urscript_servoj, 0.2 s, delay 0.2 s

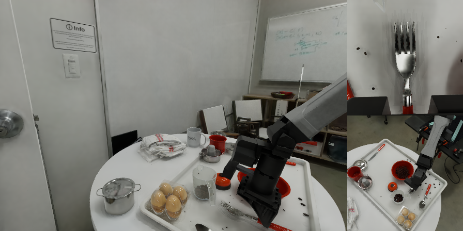R joints 21 136 88 -32 1 14, 387 156 29, 17 5 -98, 12 -99 -3, 11. Camera 347 613 424, 61 -75 -25, -77 -64 1
servoj([0.3616, 2.3697, 1.5304, -0.5588, 0.0114, 0.2463])
rq_move(215)

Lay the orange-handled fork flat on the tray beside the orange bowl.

servoj([0.3556, 2.3760, 1.5245, -0.5571, 0.0468, 0.2518])
rq_move(255)
